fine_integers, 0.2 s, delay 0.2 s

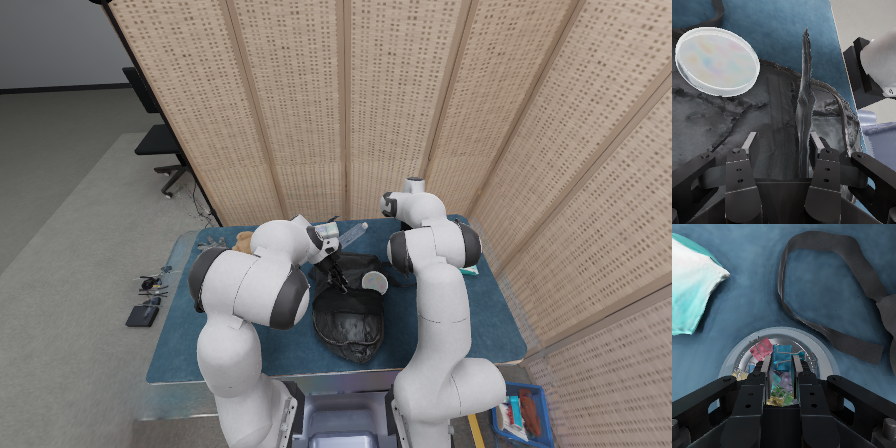R 606 -293 64, -33 -1 -94, -36 93 12, 16. L 373 -1 137, -38 -54 -75, -91 5 42, 44. Camera -114 -11 1091, 64 3 -77, 1 -100 -3
60613,-29284,6379,5442,-27573,-797,1640,37342,-73,13657,17863,-16448,1214,4356

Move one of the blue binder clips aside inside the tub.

61040,-29065,6501,2905,-29567,-345,46,37319,-89,13680,17860,-16435,1202,4369
